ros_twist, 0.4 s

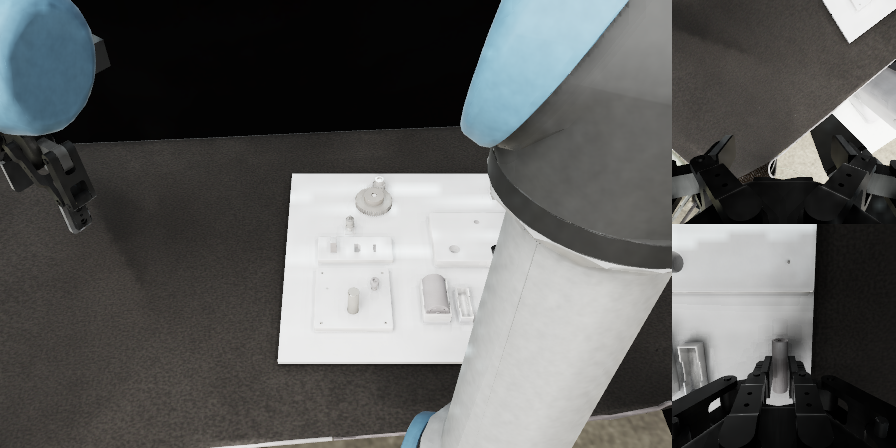R 392 -303 40, 0 0 -100, -7 -100 0, 14. L 326 254 311, 1 2 -100, -66 -75 -2, 85. Camera -117 6 717, 69 -5 -72, -7 -100 0

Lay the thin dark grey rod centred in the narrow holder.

right_twist: {linear: {x: -0.011, y: 0.200, z: 0.028}, angular: {x: 0.00, y: 0.15, z: 0.00}}
right_gripper: {position: 0.000}
left_twist: {linear: {x: 0.000, y: 0.000, z: 0.000}, angular: {x: 0.00, y: 0.00, z: 0.00}}
left_gripper: {position: 0.085}
